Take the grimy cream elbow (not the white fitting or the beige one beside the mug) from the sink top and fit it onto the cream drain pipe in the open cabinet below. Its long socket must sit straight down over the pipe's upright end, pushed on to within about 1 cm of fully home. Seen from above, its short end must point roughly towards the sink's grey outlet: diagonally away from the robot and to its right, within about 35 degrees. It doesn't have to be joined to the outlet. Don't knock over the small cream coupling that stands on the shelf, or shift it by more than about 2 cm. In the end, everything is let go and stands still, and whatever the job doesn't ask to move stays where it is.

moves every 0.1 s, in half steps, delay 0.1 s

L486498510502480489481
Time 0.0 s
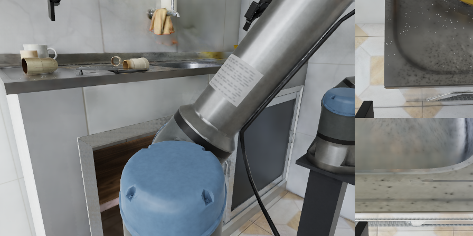C517 R575486494468587538577500564087 L426489367472589537578498563088

L473494520504460479481
L459492531504444472481
L458494532503444473500
L458498540501442477500
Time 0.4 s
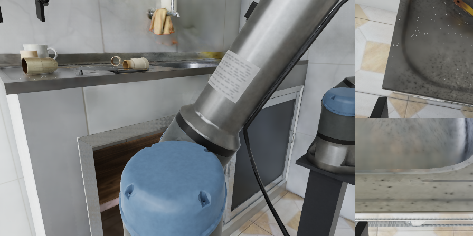C517 R575486494468587538577500564087 L421488371475591532559488580068

L457500544501442479500
L458502551502442482500
L458504554502442482500
L459508560503440485500
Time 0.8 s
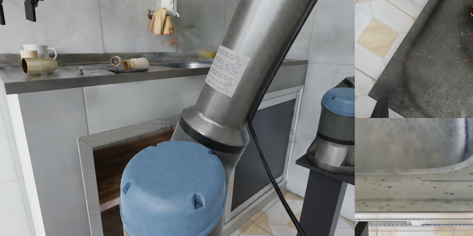C517 R575486494468587538577500564087 L413489380477594523520481596068

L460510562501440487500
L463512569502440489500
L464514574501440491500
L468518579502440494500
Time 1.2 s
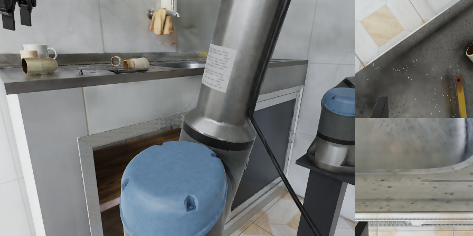C517 R575486494468587538577500564087 L407490391477596516486480597068

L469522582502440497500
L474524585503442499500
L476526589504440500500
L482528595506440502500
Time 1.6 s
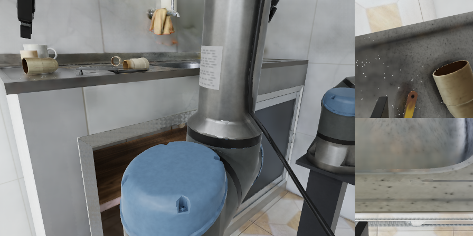C517 R575486494468587538577500564087 L402494405474596509451479585068

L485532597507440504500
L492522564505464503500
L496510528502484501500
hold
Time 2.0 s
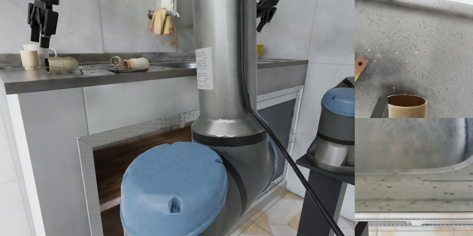C517 R575486494468587538577500564087 L399499420471596503428476565068

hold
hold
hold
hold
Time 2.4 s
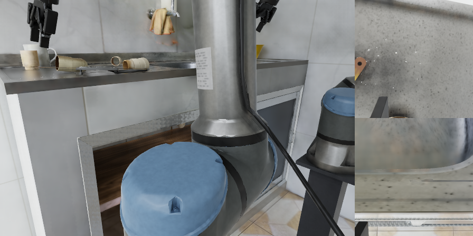C517 R575486494468587538577500564087 L399499420471596503428476565068

L529496514500510500500
L560490529500522500500
L585486538500530500500
L585486538500530500500
L585488538500528500500
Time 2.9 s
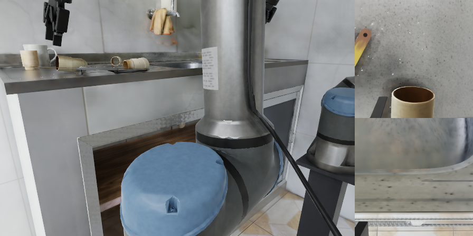C517 R575486494468587538577500564087 L409497425472596507437476574068

L585488538500528500500
L554492523500518500500
L525496509500508500500
hold
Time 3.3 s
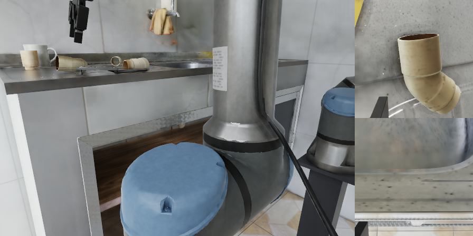C517 R575486494468587538577500564087 L422496430473596511448476582068

hold
L481528488494488513500
L464558479487476525500
L456572479487476525500
L464568489491486513500
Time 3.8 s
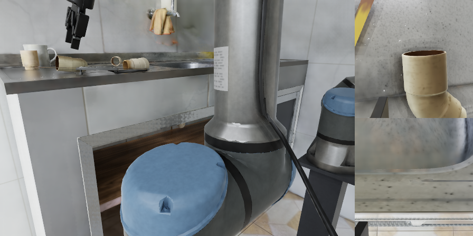C517 R575486494468587538577500564087 L418501428464593504443475578068

L473554497497496505500
L479546499
L484534499
L487530499
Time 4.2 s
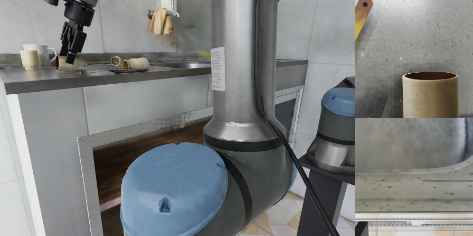C517 R575486494468587538577500564087 L413511427460591500441474577068

L493518500
L497510501
hold
hold
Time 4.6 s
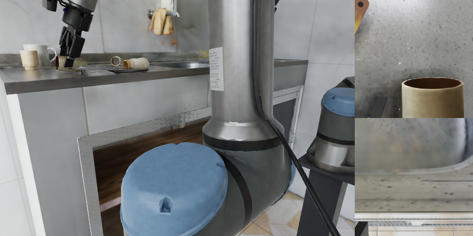C517 R575486494468587538577500564087 L412513427459591500441474577068

L500502500500500500460
L500502500500500500460
L500502500500500500460
L500500500500500500460
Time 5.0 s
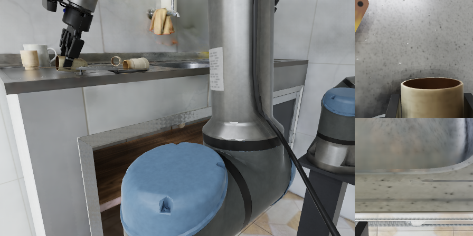C517 R575486494468587538577500564087 L412514427459591500441474577049

L500500500500500500460
L500500500500500500460
L500500500500500500460
hold
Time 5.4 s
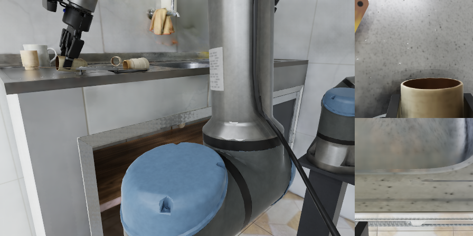C517 R575486494468587538577500564087 L412514427459591500441474577049

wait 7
L499456502
L499412502
L504388527505494496490
L514398549509488494490
L528422582511478490490
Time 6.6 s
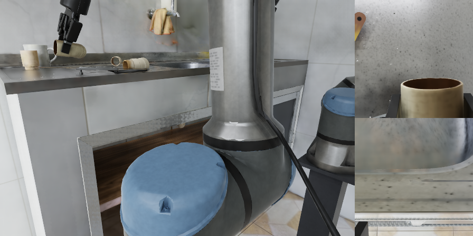C517 R575486494468587538577500564087 L412498431462592500438474574049

L538438593512474489490
L548456602513470487490
L551462602513470487490
L561470601509470487490
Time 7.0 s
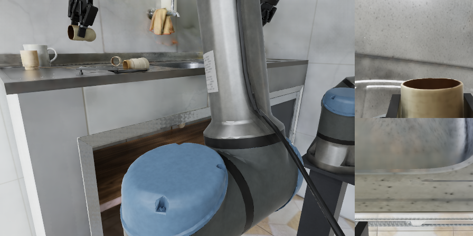C517 R575486494468587538577500564087 L419489446468595501426474562049

L568474598509468487490
L579482591507466485490
L584486587507466485490
L591492580504466486490
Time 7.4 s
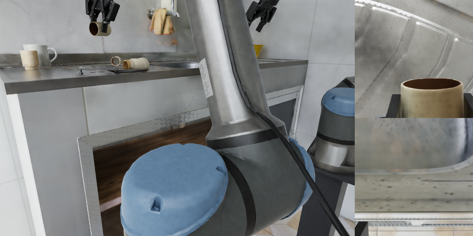C517 R575486494468587538577500564087 L432485464476597500413478544049

L596496573504464486490
L602502563503462488490
L606506556501462487490
L613512546498464489490
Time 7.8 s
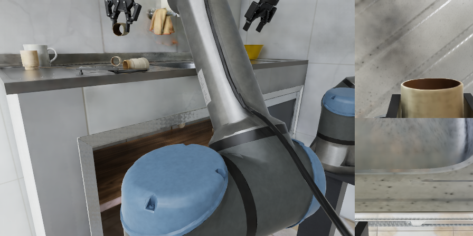C517 R575486494468587538577500564087 L449485477485599498404486523049

L615514539498464489490
L616518527497464491490
L616520520497464491490
L600476529512480496490
